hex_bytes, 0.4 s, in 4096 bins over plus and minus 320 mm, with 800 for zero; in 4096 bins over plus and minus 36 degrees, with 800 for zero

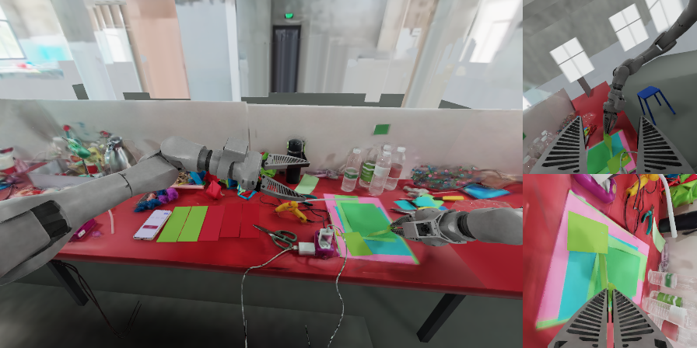R 455 521 536, -11 70 70, -10 -71 70, 6. L 105 283 464, 98 16 -14, -20 48 -85, 92. Base. Camera 612, 0 50 87, 100 1 0

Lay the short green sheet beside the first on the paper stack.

7EA7F67FF80D7F07F0FFF8008008008008008003A4800800800
